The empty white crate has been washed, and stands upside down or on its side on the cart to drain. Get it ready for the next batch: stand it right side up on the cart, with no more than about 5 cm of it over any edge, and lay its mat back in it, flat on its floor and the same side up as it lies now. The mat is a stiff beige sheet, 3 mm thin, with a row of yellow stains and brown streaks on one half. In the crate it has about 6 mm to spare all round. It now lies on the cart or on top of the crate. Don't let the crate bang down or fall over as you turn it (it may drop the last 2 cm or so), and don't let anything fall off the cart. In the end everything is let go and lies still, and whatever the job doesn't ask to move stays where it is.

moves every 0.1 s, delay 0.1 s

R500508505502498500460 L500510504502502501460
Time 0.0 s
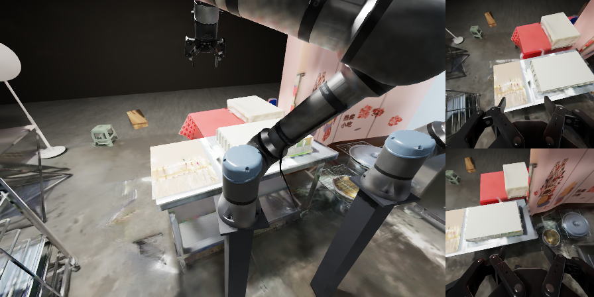C531 R658528475491587548598500519088 L481525441488587548598504518087

R500515511503496501460 L499519507503504502460
R501535525508490501460 L498544517507510504460
R501551537511485502490 L497565525511515505490
R502568549515480502460 L497586532514519507460
R503579556517477503460 L497600537516523508460
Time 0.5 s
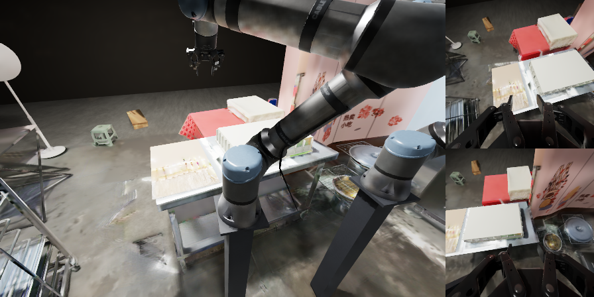C531 R658535480486585551596499526055 L481534445489584553599505511052

R503585560519476503460 L497608539518524509460
R504588562520475503460 L498612540518525510460
R504590562520475503460 L498615541519526510464
R505590561520474503469 L499615541519526510479
R505591561520474503485 L500615540519526510491
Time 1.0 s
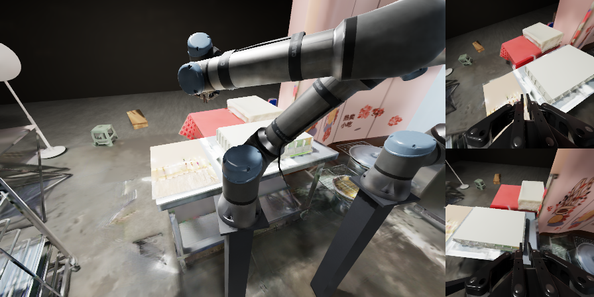C531 R658560499470573561587495549011 L479566457498573569598514488008

R505591560520474503492 L501615540519526509493
R505592560521474503495 L502615539519526509500
R504592560521474503500 L502615539519526509500
R504592561521474503500 L502616539519526510500
R504592561521474503500 L502617539519526510500
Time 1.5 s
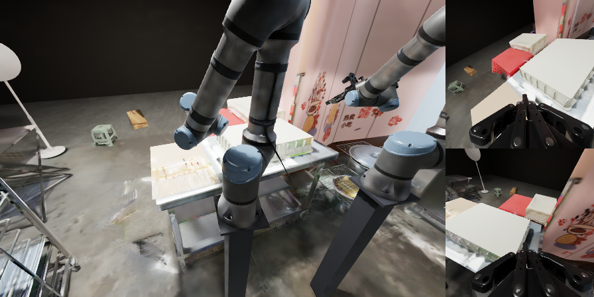C531 R659587518450559564571486569000 L477600470512558580590528467000

R504593561520474503500 L508614538518524509500
R504593561520474503500 L514611538517523509500
R503594561520474503500 L529597535513517506500
R503594561520474503500 L543585532509512505500
R500595554519476503500 L554569529506508503500
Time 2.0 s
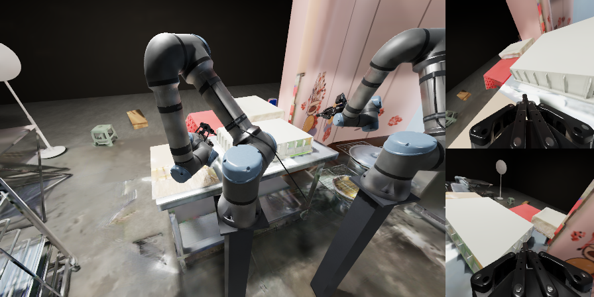C531 R660614537432544558551472581000 L479632482527546585577542453000

R498597547517479503500 L562557527503504501500
R488592530512485502500 L560543523
R479588514508490502500 L556532521
R473568502505494501500 L545521516
R468551494503496501500 L535513512
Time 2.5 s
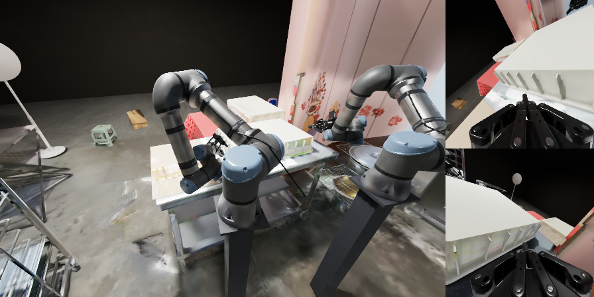C531 R658641550420534550535460584000 L496649490530543585574545450000

R473532493 L523507508
R480518494 L514504505
R488510496 L508502503
R493505498 L504501502
R496503499 L502501501
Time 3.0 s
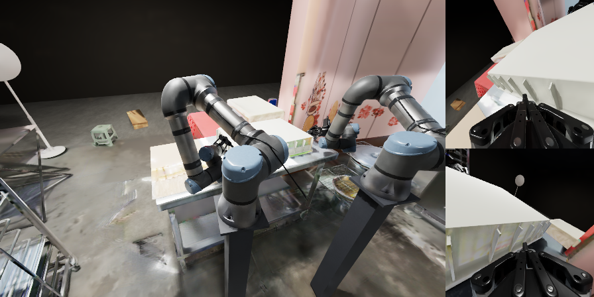C531 R651651548419532548533458585000 L503651492530543585574545451000

R498502499
R499502499
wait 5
R500501500 L500502499
R500503500 L501505499
R495503498 L503505500
R490502497 L506504501
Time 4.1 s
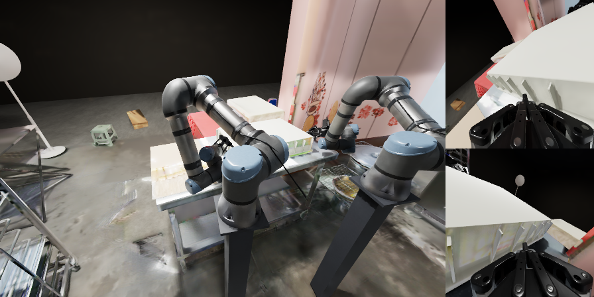C531 R650652548419532548533459585000 L503652492530543585574545451000

R489501497 L506502502
R490500497 L506501502
R492500498 L505501502
R494500498 L504500502
R494500498 L505500501
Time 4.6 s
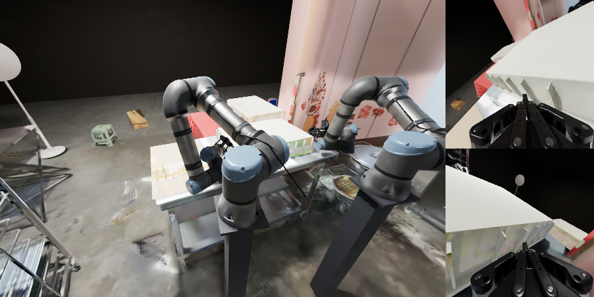C531 R648652547419533549534458584000 L504652493530543585574545451000

R494500498 L505500501
R494496498499499500500 L505496500
R494492498498499499500 L505492500499501499500
R494486498496499499500 L505486500497501499500
R494480499495499498500 L505480500495501498500
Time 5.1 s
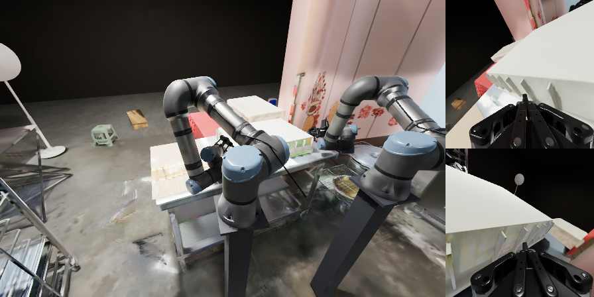C531 R648652547419533549534459584000 L504652493529544585575545451000

R494472500492499497500 L505473500492501497500
R494466500490499496500 L505468500490501496500
R494460500487498495500 L506462500487501494500
R495456500485498495500 L506457500485501493500
R495452499483498494500 L506453499483501492500
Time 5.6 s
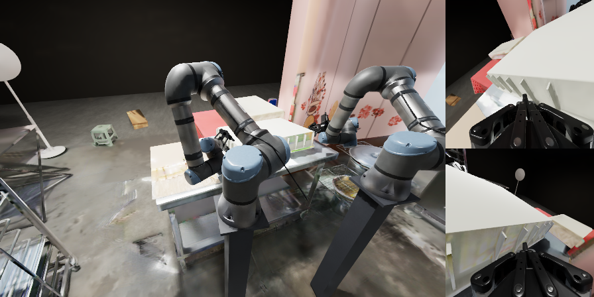C531 R648645547421541546533466588000 L504645493531550581576538447000

R495449499481498493500 L506450499481501492500
R495448499480499493500 L506449498480501492500
R495448498479499492500 L507449498479501492500
R495449498479499492500 L507450497479501491500
R495450498478499492500 L507452497478501491500
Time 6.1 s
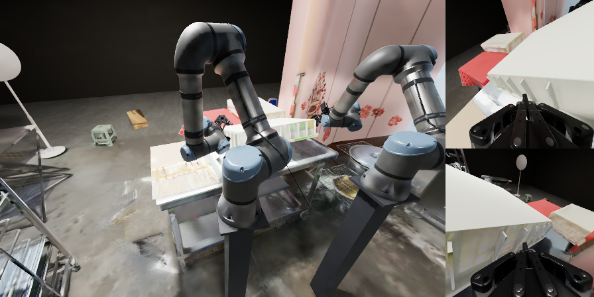C531 R648631548424555535531482593000 L504631493535563570578521441000

R495452498478498492500 L507453497478501491500
R495453498478498492500 L507455497478501491500
R495455498479498492500 L507456498478500491500
R494457499479499492500 L507458498479500491500
R494459499479499492500 L507460498479500491500
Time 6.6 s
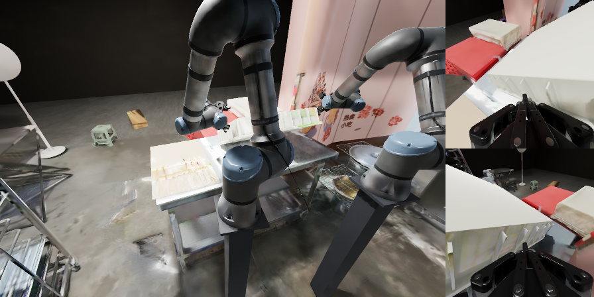C531 R648619547430568521529501596000 L504618492541574553579500439000

R494461499478499492500 L507462499479500491500
R494463500478499492500 L506465499479500490500
R494465500478499492500 L506467499478500490500
R494468500478499492500 L506470500478500490500
R494470501478499492500 L505472500478500491500
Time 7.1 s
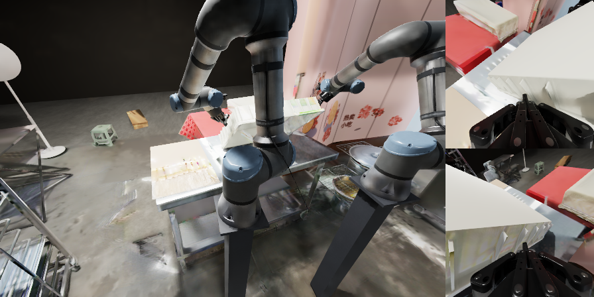C531 R648609548436577504530521593000 L505608492548580536579478442000

R494473501478499493500 L505475501478501491500
R494477502478499493500 L505478501478501491500
R493481502478499492500 L504482502478500490500
R493484503478499492500 L504484503478500490500
R493487504478499492500 L504487504479500490500
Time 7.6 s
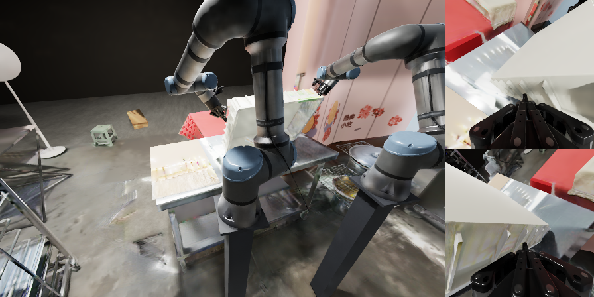C531 R648602548443581485532539586000 L505602492556581517576459450000

R493489504478499492500 L504490504479500491500
R492492505479499492500 L503493505479500491500
R492494505480499493500 L503495505480500492500
R492496504483499494500 L503497505483500493500
R492498504486499495500 L503499505486500494500
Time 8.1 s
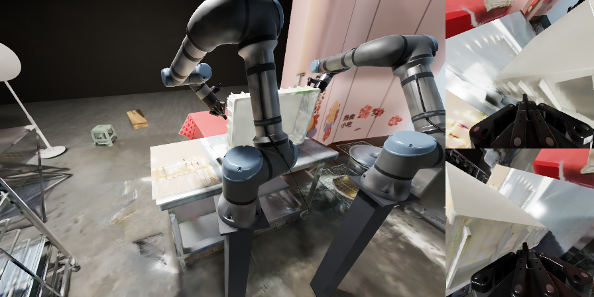C531 R648600550450580467536554576000 L504599493563578500572442461000

R493499503488500496500 L503500504488500494500
R493500503489500496500 L503500504490500495500
R493500503491500497500 L503501504491500495500
R493499503493500498500 L504500504493500497500
R493499503494500498500 L504501504494500497500
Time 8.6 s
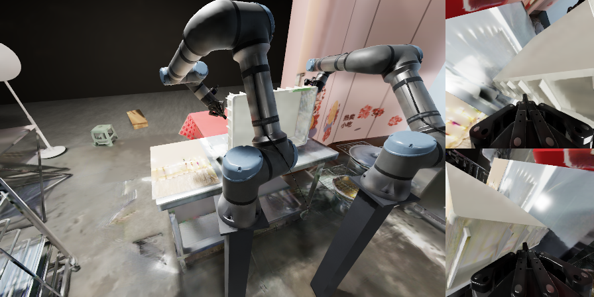C531 R647600551454578456539561569000 L504599494567574490568434469000

R493499502494500498500 L504501503494500497500
R493500502494500498500 L504501503494500497500
R493500502494499498500 L504501503494500497500
R493500502494499498500 L504501504495500497500
R493500503495499499500 L503501504495500497500
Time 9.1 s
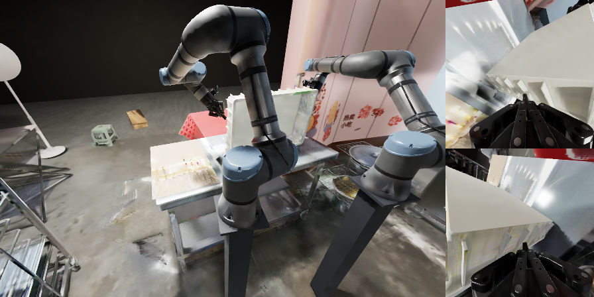C531 R647600552456576452540564565000 L504600494569571486567430473000

R493500503495500499500 L503501504495500497500
R494500503495500499500 L504501504495500497500
R494500502496500499500 L504500504495500498500
R494500502496500499500 L505500503496500498500
R494500501496500499500 L504500503496500498500
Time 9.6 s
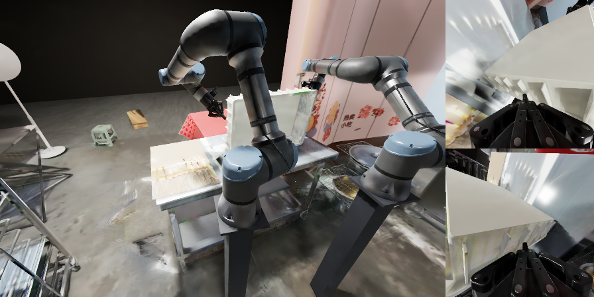C531 R646601553458574448541567562000 L503601495570569483565428477000

R494500501 L504500502
R494500500 L504500502
R495500500 L504500502
R495500499 L505500501
R495499499 L505500501
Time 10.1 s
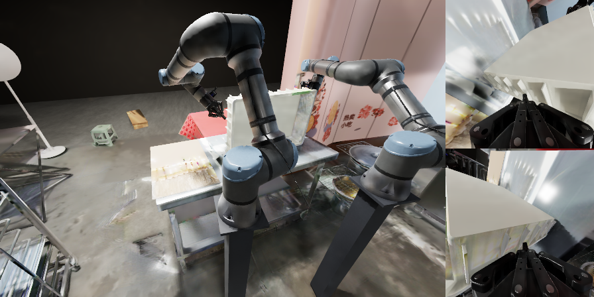C531 R646601553458573446542568560000 L503601495571568481564426479000

R495499499 L505500501
R495499499 L505500501
R495499499 L505500501
R495499500 L505500501
R495499500 L505500501
R495499500 L505500501
R495499500 L505500501
R496499500 L503500500
R497499500 L502500500
R500499502 L499500499
R503499503 L496500497
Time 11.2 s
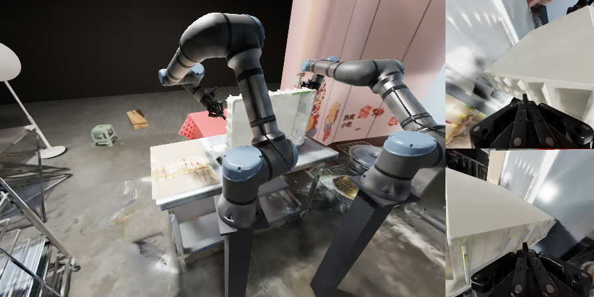C531 R646601553459573446542568560000 L503601495571567481564426479000

R506500504501499501500 L493500497501500500500
R508500505 L491500496
R510504505509499503500 L490504496508500504500
R510507505516499505500 L491507497514500506500
R508512505528498510500 L492512498526500511500
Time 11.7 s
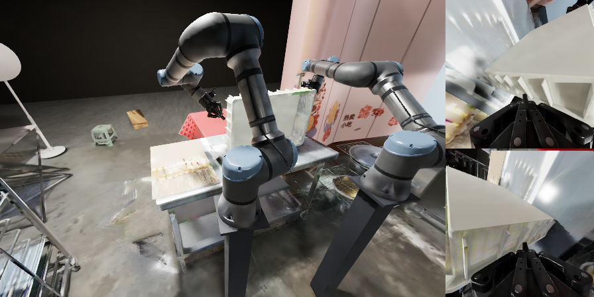C531 R648602554458573447541568561000 L502601495571568482564427478000

R506514505538497514500 L493516499535500515500
R505517504545496517500 L494520500542500517500
R504519503550495518500 L495521501546500519500
R503519502552495519500 L496521501548500520500
R502518502554495519500 L497521501549501521500
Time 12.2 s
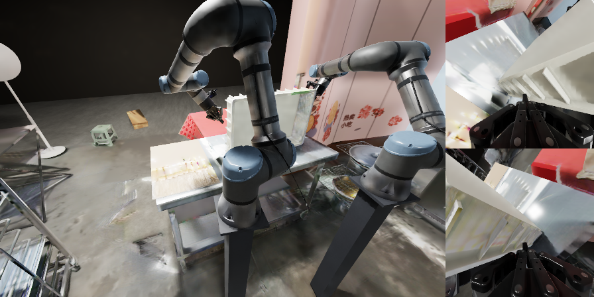C531 R649608556448582475531545584000 L499607495560579509573449456000

R501518502554495520500 L498520501550501521500
R501517502555495520500 L498520501550501521500
R500516501555494520500 L500519501550500521500
R500515500555494519500 L501518501550500521500
R498515498554494519500 L503518501550500521500
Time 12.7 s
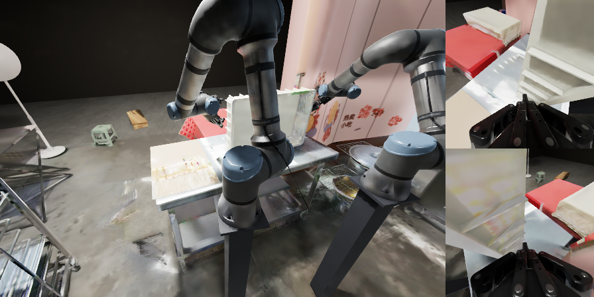C531 R650615558432572516521498598000 L498614496544575549580493440000

R496517496553495519500 L505518501551500521500
R493514494547495517500 L509516501547500520500
R490513492541496515500 L513514502543500518500
R489509491529497511500 L516510501534500514500
R488506491519498507500 L518507500526500511500
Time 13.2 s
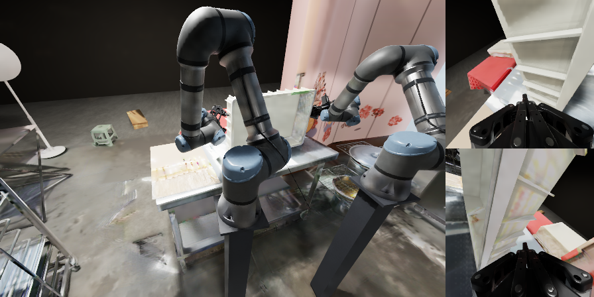C531 R648619558420543543521454586000 L498619498532556576578530445000

R491503493511499504500 L516504499518501508500
R494501496506499502500 L513502499510501504500
R495500498503499501500 L508501499505501502500
R497500499 L505500500
L503500500
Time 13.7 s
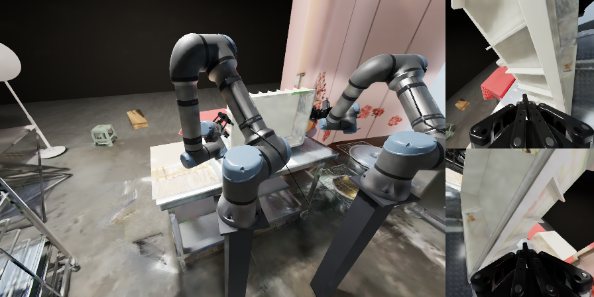C531 R646621556418533546523444580000 L502621498529543585575545452000

L502500500
hold
hold
hold
hold
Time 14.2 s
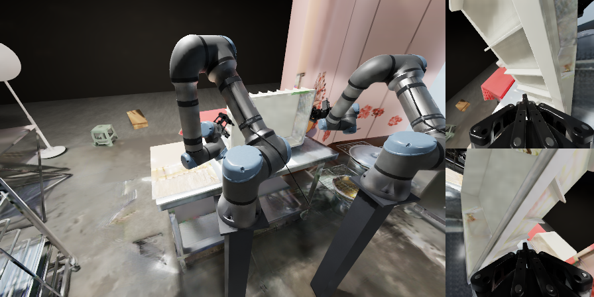C531 R645621556418533546522444580000 L502621498529543586575546452000

hold
R503500497 L499500497
R505500495 L499500494
R504500494 L500500495
R504499495 L500500496
R502498496 L501499498
R501497498 L502499500
R500498498 L502499500
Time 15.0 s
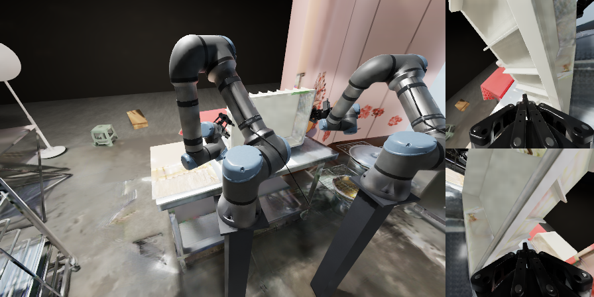C531 R646621555418533546522444580000 L503621496529543585575545451000

R499498499 L502499501
R498498499 L502500501
R498498499 L502500501
R497498499 L503500501
R497498498 L503500501
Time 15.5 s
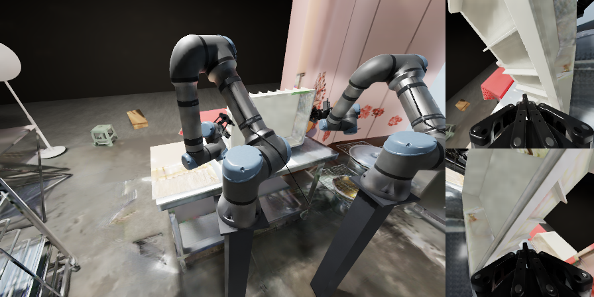C531 R646621555418533546522444580000 L503621496529543585575546452000

R496495498499500500500 L503496501499500500500
R496491498498500499500 L503493501498500499500
R496487497496500498500 L504489500496500498500
R496484497494500498500 L504485500494500497500
R496483497491499496500 L505484500491501496500
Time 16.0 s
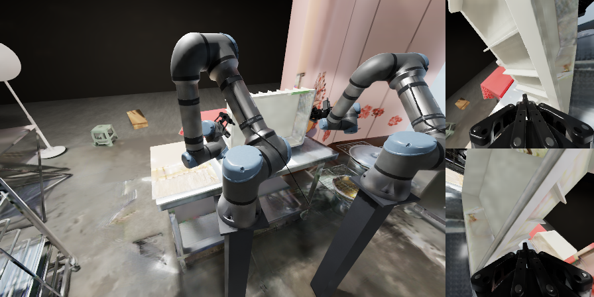C531 R646620555418535546523445581000 L503620497528545585575544451000

R496483497488499495500 L505483499488501495500
R496484496484499494500 L505485498485501494500
R496486496482499493500 L505486498482501492500
R496489495479499492500 L505490497479501491500
R496492494477499491500 L505492497477501490500
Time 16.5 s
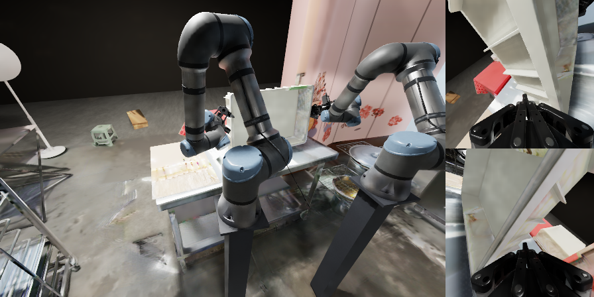C531 R646616555421545541520456587000 L503616496531554578578533446000

R496495494475499490500 L506495497476501490500
R496496494474499490500 L506497496475501489500
R497498494474499490500 L506498496475501489500
R497499493474499490500 L506499496475501489500
R497501493474499490500 L506501496474501489500
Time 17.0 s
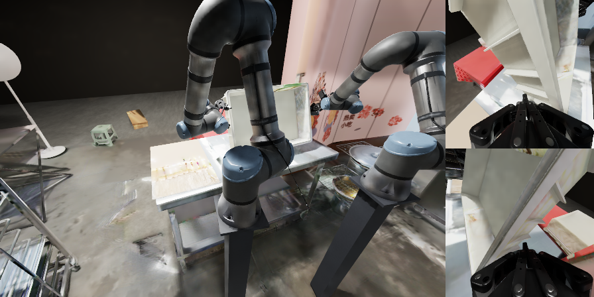C531 R646616553426562527517478596000 L503616495537569562580510441000

R497502493474499490500 L506502496474501489500
R497505493473499490500 L506505496474501489500
R497507494473499490500 L506507495474501489500
R497510494473499490500 L506511495474501488500
R497514493473499490500 L506515496474501488500
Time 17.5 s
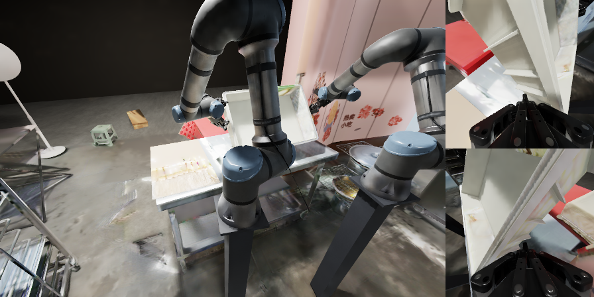C531 R647618552434575508515503599000 L504618494546579541580485441000

R497519493474499490500 L506518496475500488500
R497521493475499490500 L506520496476500489500
R497518494479499492500 L506517497480500491500
R497519495481500493500 L505518497481500492500
R497520495481500493500 L505519498482501492500
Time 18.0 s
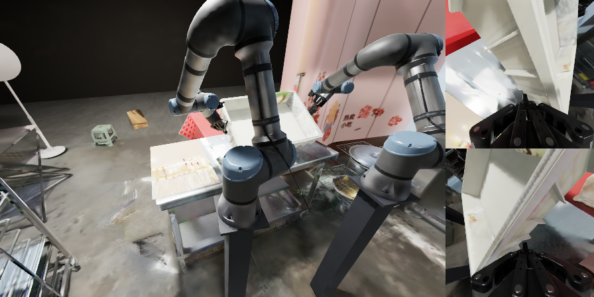C531 R647623551442581488517527595000 L505624492555581521577462448000

R496520495483500494500 L505519498483501492500
R496521495482500494500 L505520498483501492500
R496522495483500494500 L505521498483500492500
R497522496482499494500 L505522498483500492500
R496517496486499495500 L504517499487500494500
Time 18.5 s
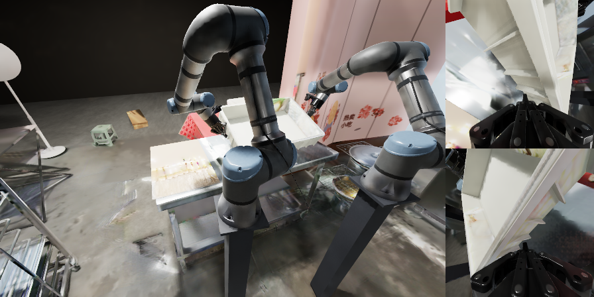C531 R648630550448581473519542589000 L505630491561579506573447457000

R496518497487499495500 L504517499488500494500
R496518496488500495500 L504518499489500495500
R497520496487500495500 L504520499489500495500
R497519497489500496500 L504518500490500495500
R497520497489500496500 L504519500490500495500
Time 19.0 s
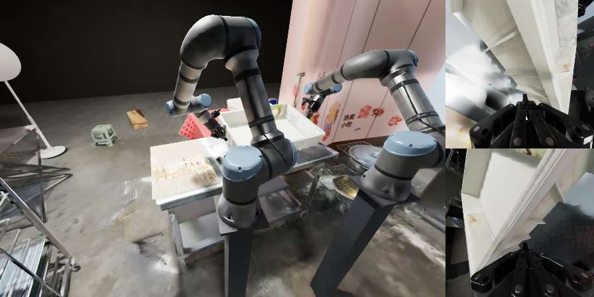C531 R648635549453579462522553582000 L505636491565576496570438464000

R496521497490500497500 L504520500491500495500
R496522497490500497500 L504521500491500496500
R496520497491500497500 L504520500492500496500
R496520497492500497500 L504520500493500496500
R496519498493500498500 L504519500494500497500
